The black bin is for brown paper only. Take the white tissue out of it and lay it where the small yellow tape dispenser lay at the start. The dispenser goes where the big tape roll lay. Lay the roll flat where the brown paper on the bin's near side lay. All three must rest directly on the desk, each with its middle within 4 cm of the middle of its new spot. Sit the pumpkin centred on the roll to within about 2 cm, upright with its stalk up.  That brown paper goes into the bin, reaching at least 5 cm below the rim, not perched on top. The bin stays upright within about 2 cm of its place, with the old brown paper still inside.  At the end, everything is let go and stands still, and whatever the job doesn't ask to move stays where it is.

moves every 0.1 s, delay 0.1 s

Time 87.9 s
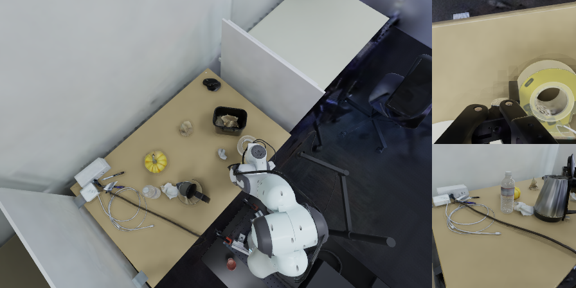C572 R548823317500600500422501438053e555674238

hold
hold
R501500499500500500521
R501499499500500500521
R501499499500500500521
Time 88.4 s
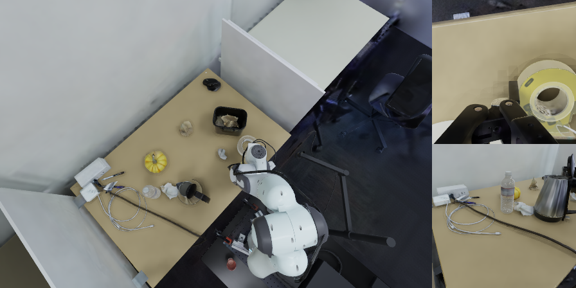C572 R548823317500600500422501438053e554674238

R500497499500500500514
R499482499500500500505
R499466499
R487449505
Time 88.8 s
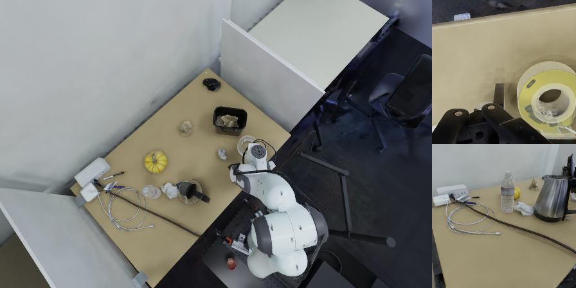C572 R549823317501600500422501437074e555673237

R474436509500501501500
R464442513
R458454514500500501500
R457468515
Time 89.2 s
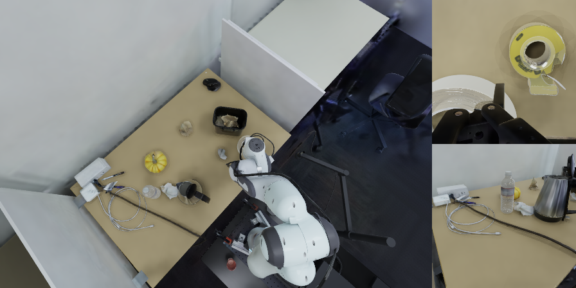C572 R542809322499600501423500436074e560671230

R469482510
R467493512
R465501514499502498500
R460506516
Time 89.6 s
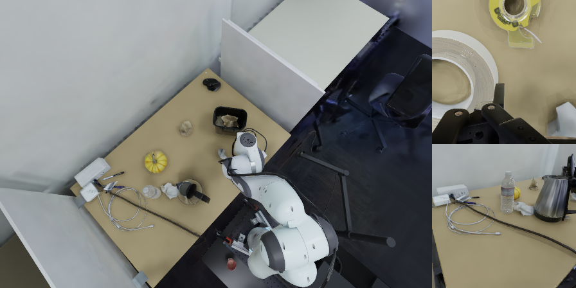C572 R531803326499600502425500434074e559671230

R465506515498502498500
R468506514498502498500
R473505513498502498500
R476503511499502499500
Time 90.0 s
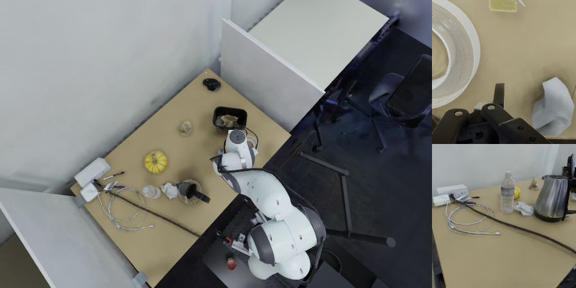C572 R522805329499600501426500433074e553673235

R478501509499503499500
R481500507499503499500
R484499506499503499500
R486498504499503499500
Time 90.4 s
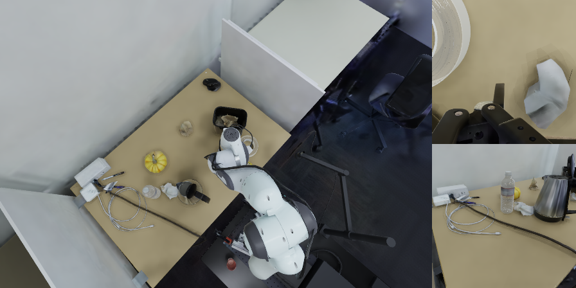C572 R516806332500600501426501433074e548675238

R487498503499503499500
R487498502499503499500
R487498502498503499500
R489498501498503499500
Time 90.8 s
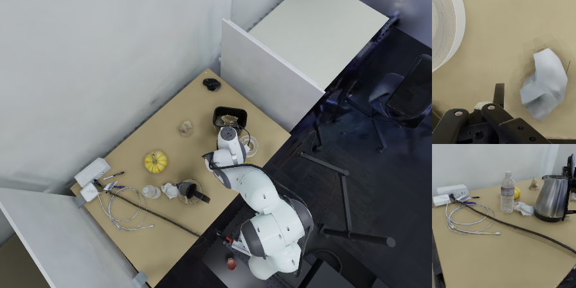C572 R513807334500600501427501432074e546676240

R492497501499503499500
R494497500499503500500
R496496499499504500500
R496496499499504500500
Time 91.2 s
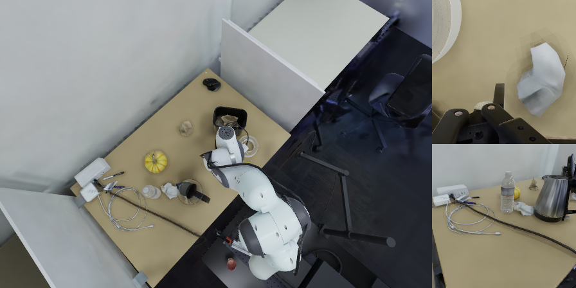C572 R511807334500600501427501432074e545676241

R497496499499503499500
R497496498
R498497499
hold
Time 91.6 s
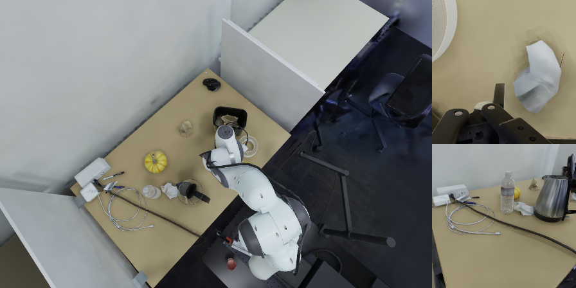C572 R510807334500600500425500434074e544676241

R503499500
R504500500
R503500500
hold
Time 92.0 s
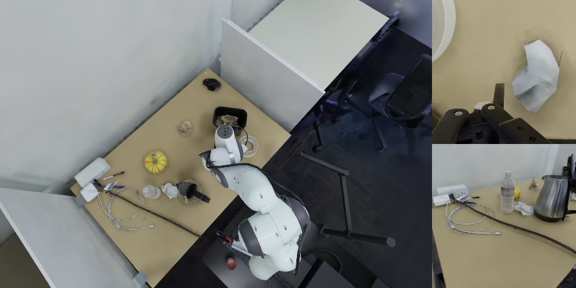C572 R510806334500600500424500435074e544676240

hold
hold
hold
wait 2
R500512503500503500500
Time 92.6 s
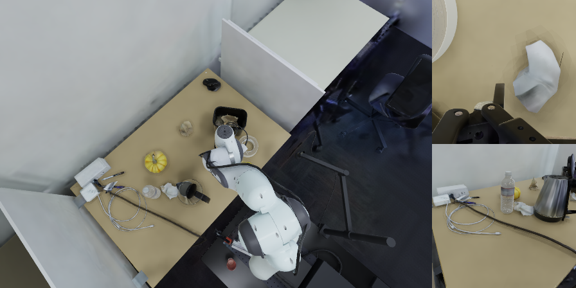C572 R510806334501600500425500434074e544676240

R499521505500505500500
R498522506500504501500
R497525507501503501500
R495525507501503502500
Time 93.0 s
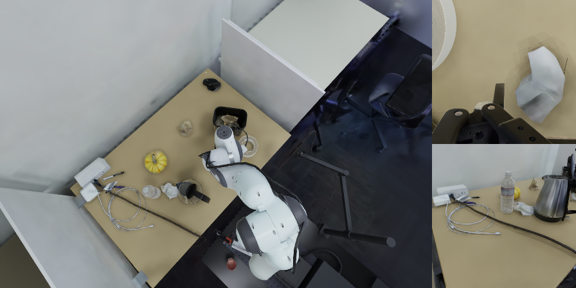C572 R511810334502600499423501436074e542677242

R494523507501502503500
R493520506501501503500
R493517506501501503500
R493514507501500503500
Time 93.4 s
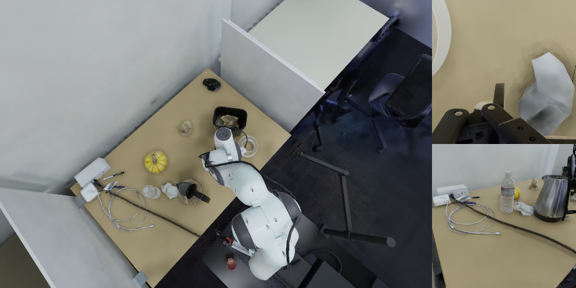C572 R512815334503600499422502437074e539679245

R494513507502500504500
R494513507502500504500
R495513506501499504500
R495510505501499503500
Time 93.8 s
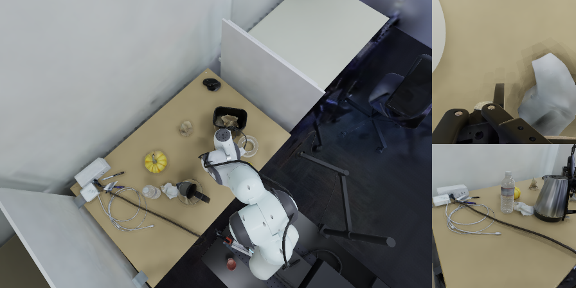C572 R511819334503600499421502438074e537680247

R496507505501499503500
R495505506501499504500
R495503506501499504500
R495503506501499504500
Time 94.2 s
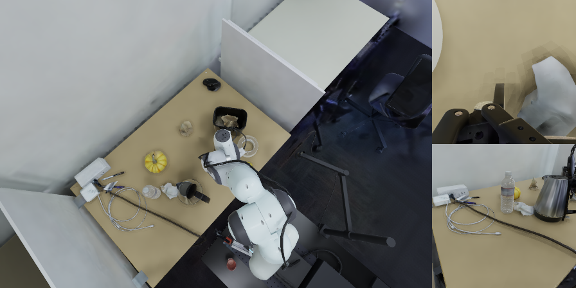C572 R511821334504600499421502438074e537681247

R495503506501499504500
R497503505501499503460
R498503504501499502460
R499502502500499501460
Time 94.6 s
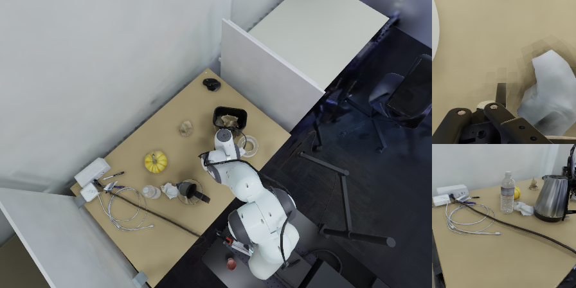C572 R510821335501600500422500438066e537681248

R499501501500499500460
R499500500500500500460
R500499499500500500460
R500499499500500500461
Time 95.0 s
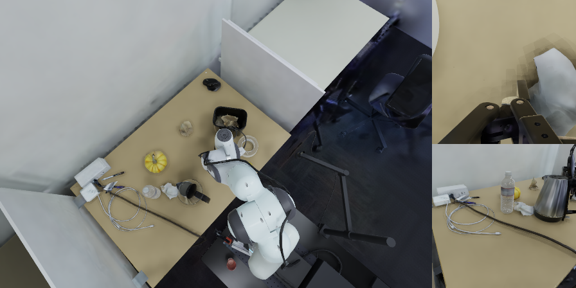C572 R510821336500600500422500437039e536682249

R500499499500500500461
R495485501500500500461
R490470502
R478465505
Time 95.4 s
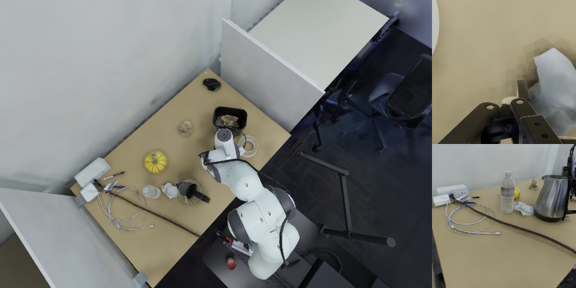C572 R509821337500600501422500437039e536682248

R468464505
R462467506
R473478503499502497490
R472488505499502496490
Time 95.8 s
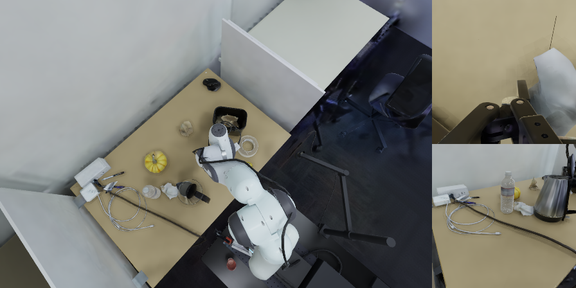C572 R499812340497600501423498436039e536681247

R471496507499502496490
R464501511499502495490
R472503510499502495490
R469506512499502495490
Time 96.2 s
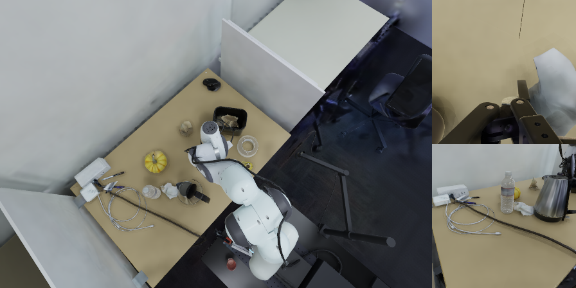C572 R489809341496600501423498436039e533683248

R467507513499503496490
R461507515499503496490
R469505512499503496490
R467507512499503497490
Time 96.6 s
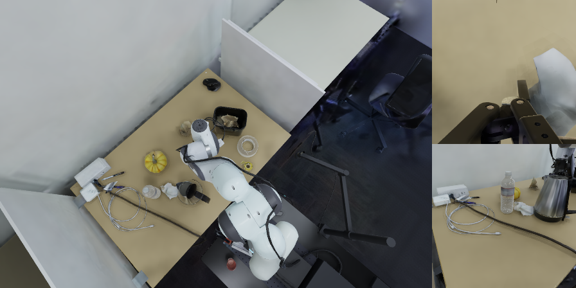C572 R478811344498600501424499435039e527687251

R466509513499503497490
R465509513499503497490
R472507510499503497490
R475509509499503497490
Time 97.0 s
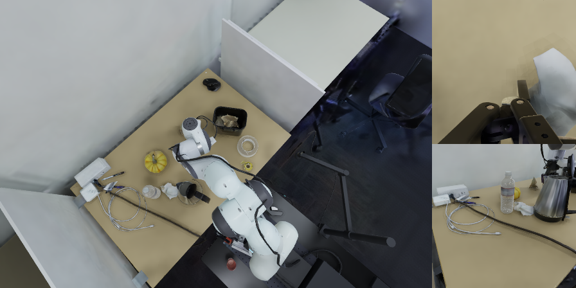C572 R470813347498600501424499435039e523692254

R479509507499503498490
R482509506499504498490
R485507505499504498490
R490508503499504498490
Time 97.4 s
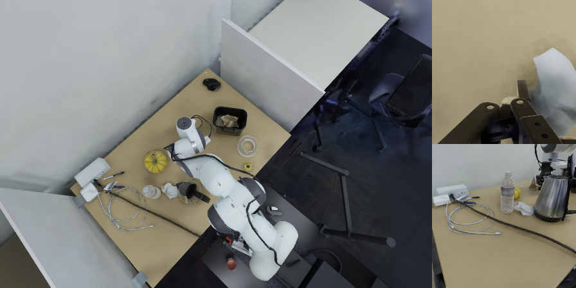C572 R462816350499600501424500435039e518697257

R494508501499503498490
R497506500499503498490
R499506499499503498490
R499505499499503498490
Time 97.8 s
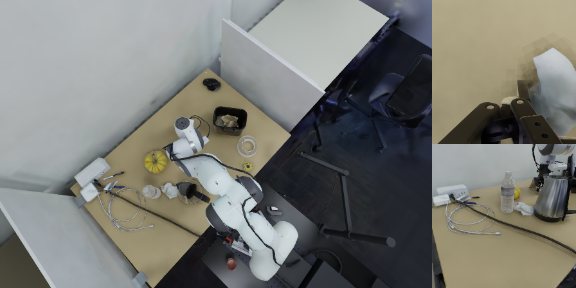C572 R461819350499600501424500435039e517700259

R499506499499503498490
R499507500499503499490
R499505500499503499490
R499502500500503499490
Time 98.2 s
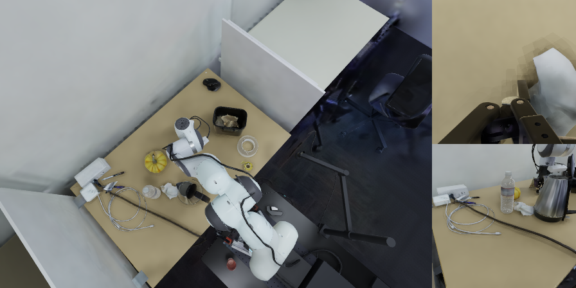C572 R461821350500600500424500435039e516701259

R499500500500503499490
R499500500500503499490
R499500500500503499490
R499500500500503499527
R499500500500503499527
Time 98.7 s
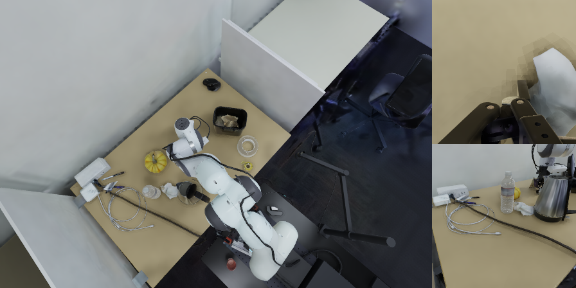C572 R460822350500600500423500436039e516701259

R499499500500502499527
R500498500500501499520
R501484500500500499511
R501471499
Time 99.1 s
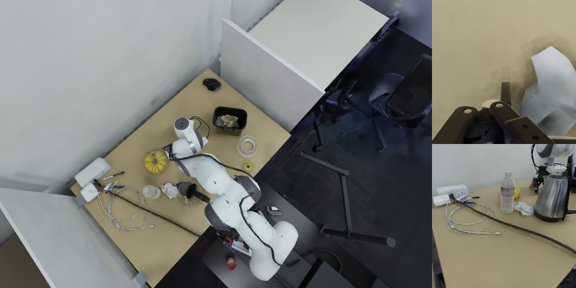C572 R460822351499600500422500438065e516701259

R496454495500504499500
R492441490500509499500
R482437483500516498494
R475439477500520498494
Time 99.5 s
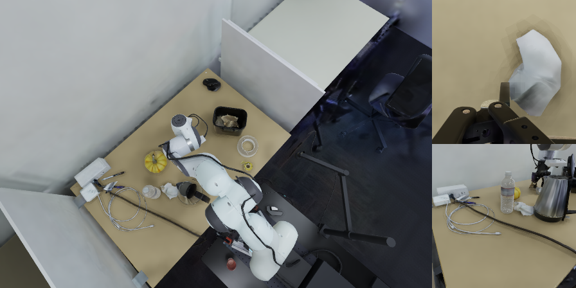C572 R456812350498600500418498443065e516699257

R470446475500523497491
R468452475500524496500
R469460478501523496493
R471467481501521496500
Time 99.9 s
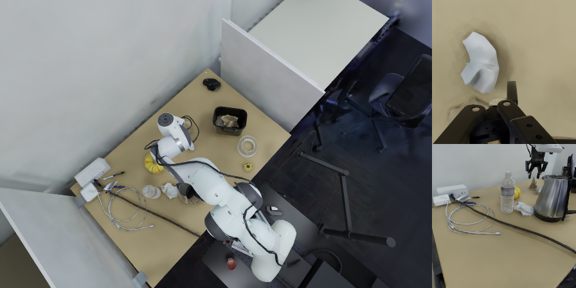C572 R445797343497600499408497460055e516695252

R477474485501518496500
R477481486501517496500
R475488486501518496500
R475493487502517496500
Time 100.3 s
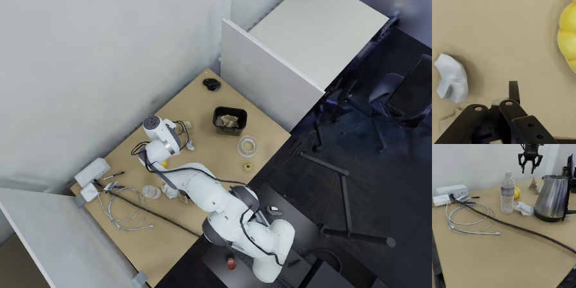C572 R433788335498600498402497482053e513696249

R472499485502517496493
R471502484502517497493
R473504485502516497494
R483503491501511497500
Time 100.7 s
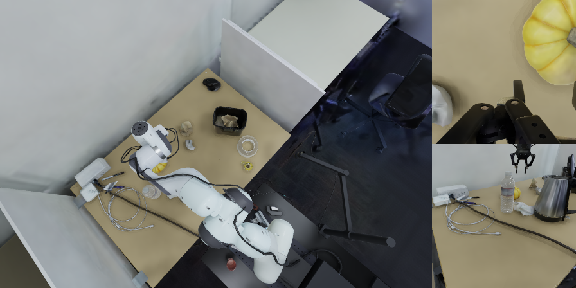C572 R422788329498600499400498500045e509698247

R487502494501510497500
R490501496501509497500
R491500496501508498500
R491500495501507498500
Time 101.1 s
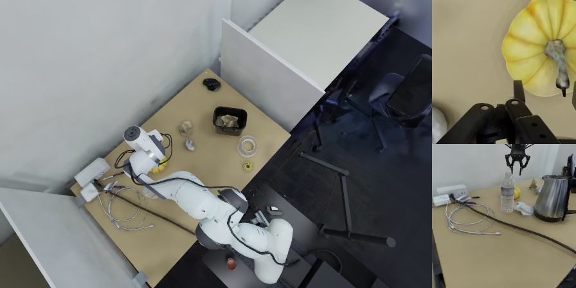C572 R417789325499600499401499510045e505701246

R493500496501506498500
R494500496500505498500
R496500497500505499500
R496500498500505499500
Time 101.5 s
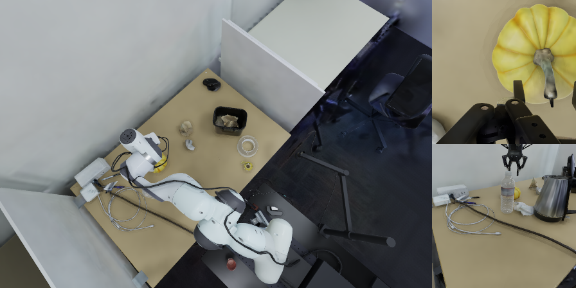C572 R413790323500600500401500516045e504703245

R496499497500504499500
R497499498500503499500
R499498499
hold
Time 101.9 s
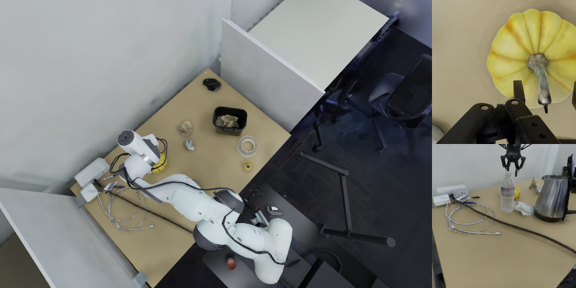C572 R411790322500600500402500520045e503704245

R502498501
R503498501
R503498501
R502498500
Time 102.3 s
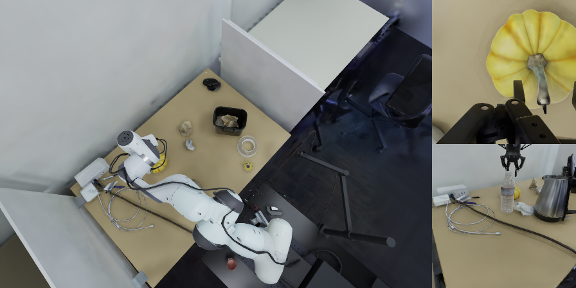C572 R411790322500600500402500520045e502704245

hold
hold
hold
hold
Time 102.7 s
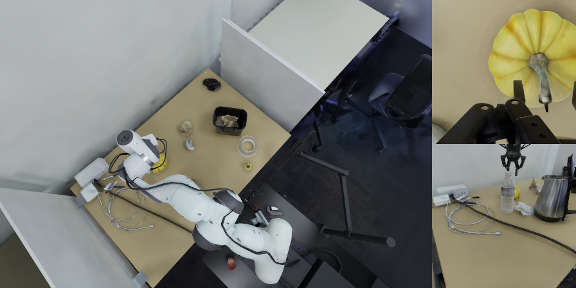C572 R412790322501600500402501521045e502704245

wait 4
R499511505
R499520509
R499521509
R498524510
R496522509
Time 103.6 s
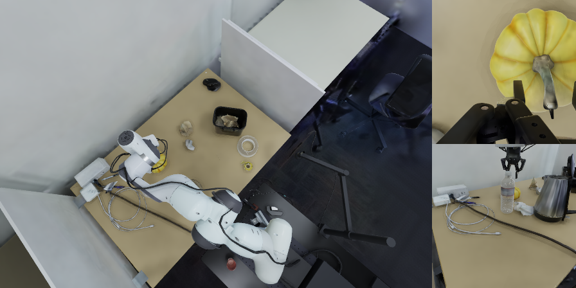C572 R412794322502600499402502522045e501706246

R496520508
R496517507501498502500
R496514506501498502500
R496512505501498502500
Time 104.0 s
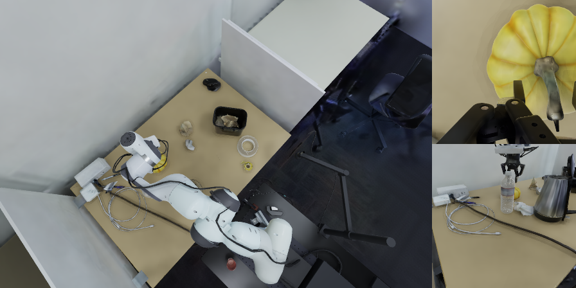C572 R412800323503600499403503522045e500709247

R496510504500498503500
R496510504500498503500
R496510504500498503500
R497508504500497502500
